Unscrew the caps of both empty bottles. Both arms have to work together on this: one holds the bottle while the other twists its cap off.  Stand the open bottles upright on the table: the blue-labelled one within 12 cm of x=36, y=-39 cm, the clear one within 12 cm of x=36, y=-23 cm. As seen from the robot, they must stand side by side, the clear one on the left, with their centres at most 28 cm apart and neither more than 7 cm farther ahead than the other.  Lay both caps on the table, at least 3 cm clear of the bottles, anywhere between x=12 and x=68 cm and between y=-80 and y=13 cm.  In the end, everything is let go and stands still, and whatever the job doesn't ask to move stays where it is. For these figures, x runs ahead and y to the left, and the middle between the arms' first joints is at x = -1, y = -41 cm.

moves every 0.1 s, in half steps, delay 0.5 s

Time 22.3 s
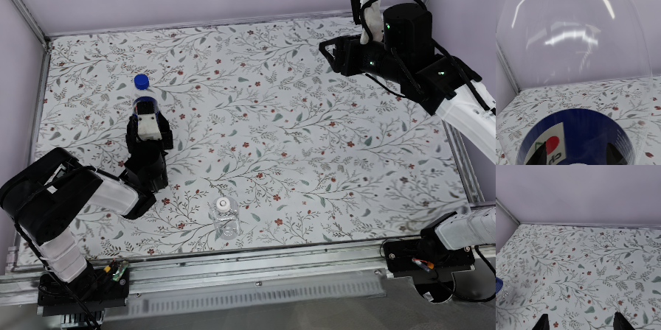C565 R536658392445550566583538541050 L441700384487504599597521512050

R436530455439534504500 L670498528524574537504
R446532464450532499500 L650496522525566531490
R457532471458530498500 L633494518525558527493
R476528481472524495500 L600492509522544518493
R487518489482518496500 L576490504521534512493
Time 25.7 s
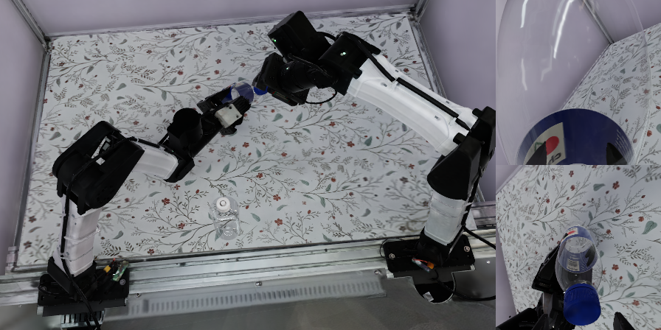C565 R506678382454580538583554485050 L492703397562502578561561450050

R498518504 L500500500500500500493
R498516502
R498510502
R498504502
hold
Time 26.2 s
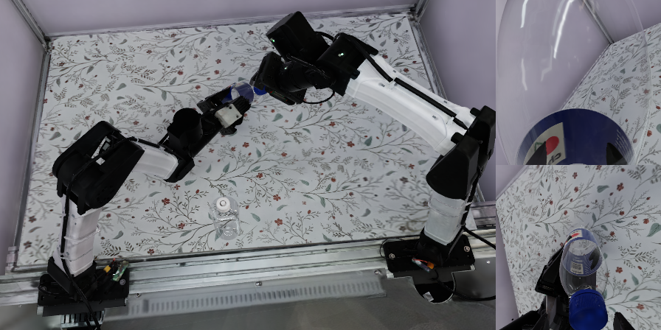C565 R505678383453579539582556485050 L492703397562502578561561450050

hold
hold
hold
R502500498500500500472
R500500500500500500472
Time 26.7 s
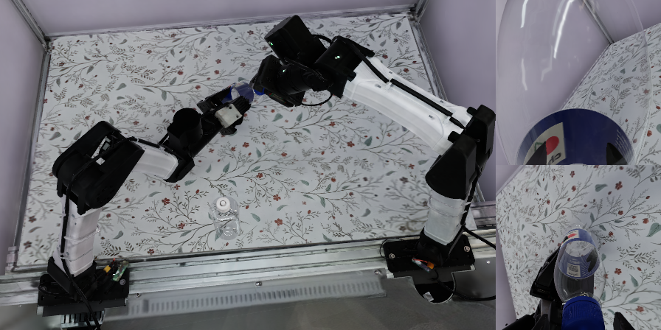C565 R504680383453580538582555485050 L492703397562502578561561450050

R502500498500500500482
R500498498500498500493
R500498498500498500493
R500498498500498500493
R500498498509486493490
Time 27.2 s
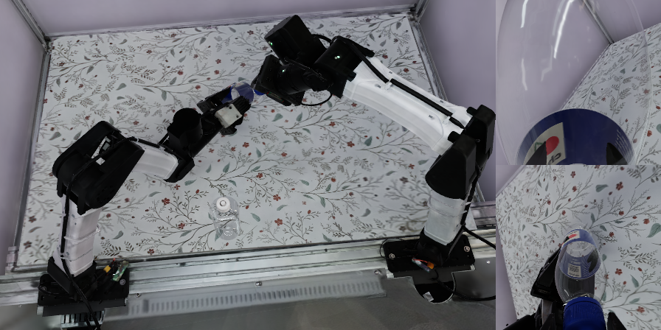C565 R505680383454580539582555485029 L492703397562502579561561450050

R500498498516472486490
R500498498533444473490
R500498498546420461490
R500498498562398450490
R500498498571382441490
R502496496575372438490
R503494494579368434490
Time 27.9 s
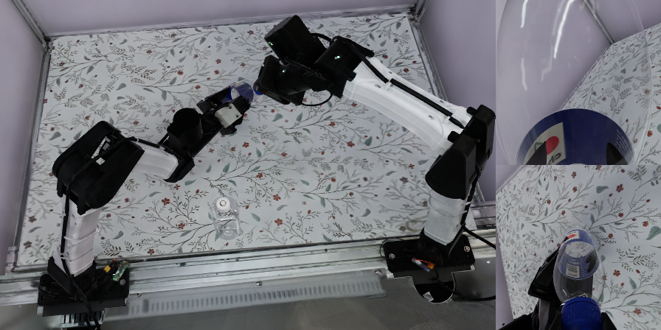C565 R504680383454580539585552493029 L492703397562502579562561450050

R503492494579364434490
R503490492579364434490
R503490492577366434490
R503490492575370436490
R503490492568382443490
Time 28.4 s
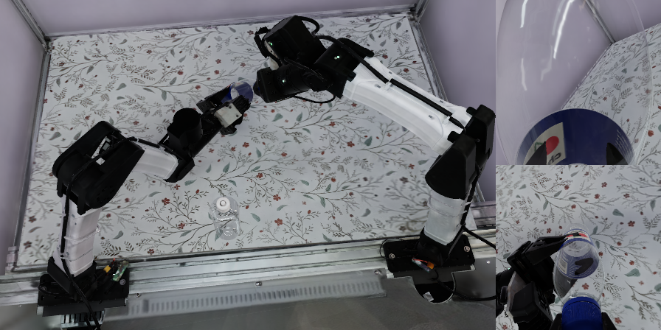C565 R504680383454580539578515560029 L492703397561502579562561451050

R501488492560394450490 L500494500
R501486490546416463490 L502490498
R501484488535436474490 L502490498
R505478487522458484490 L502490498
R508472483511472491490 L502490498
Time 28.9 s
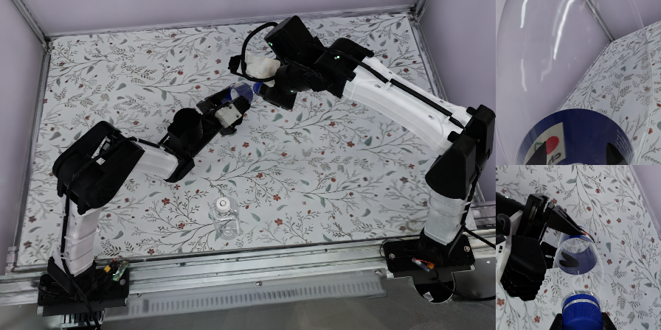C565 R505680383456580540513462591029 L492705397561504579561561450050

R514460477506482497490 L502490498
R521450472502488500490 L502490498
R537452460494492495490 L500488500499502492490
R549454453489494489490 L498488502491500487490
R566498445477496473490 L493488505480496476490
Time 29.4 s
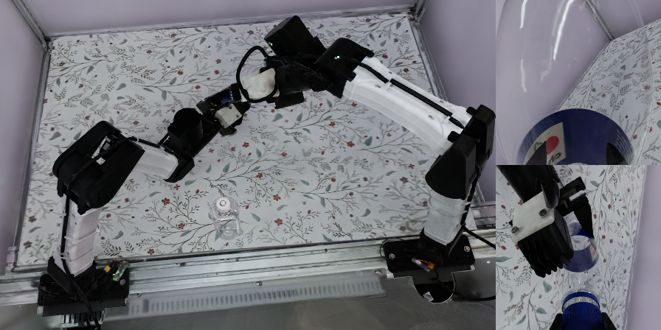C565 R505681383456580540474446580029 L492705397561504579561561450050

R581540438466498458490 L489488509471494467490
R587602437457498447490 L487484511462492458504
R583644440452498441490 L487480511457492451490
R567676455454498445490 L487480511453494447493
R558690462455498447490 L487482511452492445493
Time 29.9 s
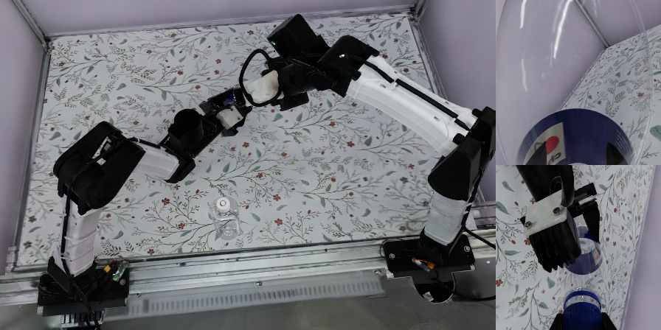C565 R507678379457583536469449580029 L495703395565502576560560447050

R547676471464498458490 L487500511453492449493
R534654480473500469490 L487518511455494453490
R521626490482500480490 L485532512465492466490
R510606497489500489490 L485546512472492477490
R506578501493500493490 L487556511479492488490
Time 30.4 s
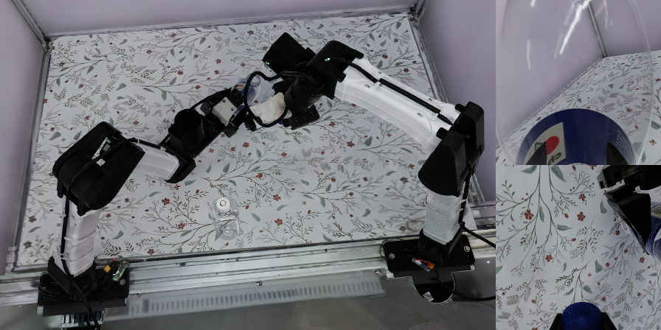C565 R519703370485598513458482589029 L494702395565501576573530438050

R504558500 L487564511482492496504
R504536502 L485552510486494499500
R506522501 L485540510490494501490
R508514497 L485532510490492501490
R511508495 L487534509490492503490
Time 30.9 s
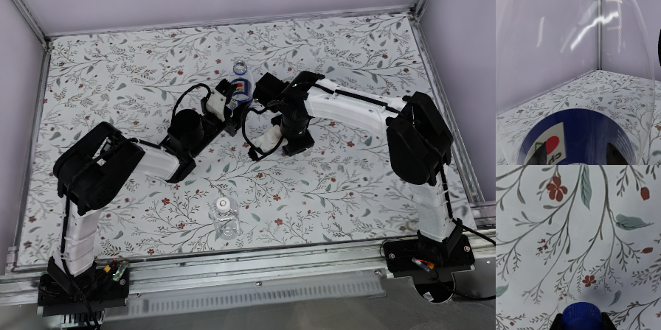C565 R523729367500600500457500590029 L495702395565499576576504435050

R513508493494498495490 L487536511490492503504
R515506492494500495490 L485538510489492505490
R515506492492498495490 L487534509489494505493
R515506492494498495490 L489524507492494503493
R513504493494498495490 L489516505494496503493
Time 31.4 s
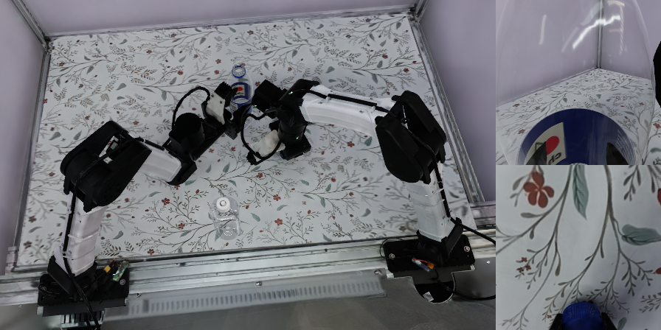C565 R521733368499600502457498590029 L495704395565498576576502435050

R509500493 L491514505496496504490
R507500495 L494512503
R504500496 L496508502
L498506500500500502504
L498506500500500502490
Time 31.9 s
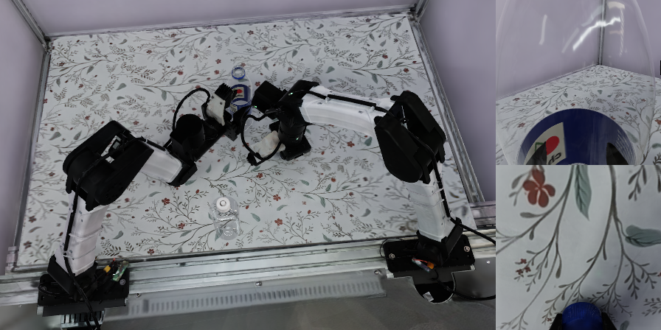C565 R522734368499600501456499590029 L494707396564501577577500436050

L498506500500500502493
L498506500500500502493
L498506500500500502493
L498504500
R498498504 L498506500
